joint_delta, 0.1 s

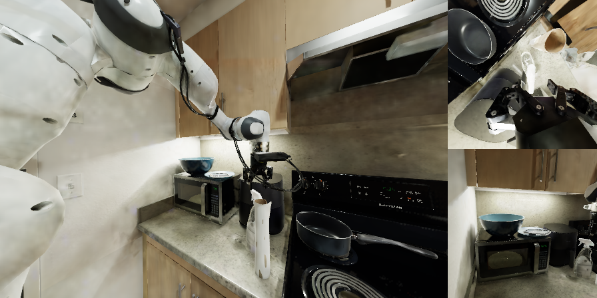R joints 11 20 -35 -105 21 124 -71, 606 -217 299, 8 6 -99, -62 79 0, 71. Camera 10 -298 483, 92 38 0, 38 -92 -2

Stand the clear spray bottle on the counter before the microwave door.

R482545523493540542473501
